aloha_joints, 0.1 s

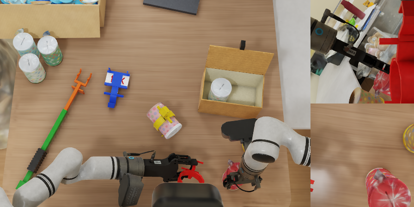R joints 45 82 -137 -113 68 89 68, 202 -181 100, -9 -1 -100, 13 -99 0, 62. L joints -19 -95 142 76 41 40 -5, 237 -39 125, 7 -93 -35, -54 26 -80, 41. Camera -6 51 1324, 34 0 -94, 1 -100 0
[-0.323, -1.655, 2.473, 1.334, 0.714, 0.704, -0.084, 0.66, 0.783, 1.440, -2.394, -1.964, 1.188, 1.545, 1.187, 1.00]

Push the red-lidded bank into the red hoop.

[-0.323, -1.655, 2.473, 1.334, 0.714, 0.704, -0.084, 0.00, 0.751, 1.477, -2.438, -1.924, 1.127, 1.503, 1.168, 1.00]
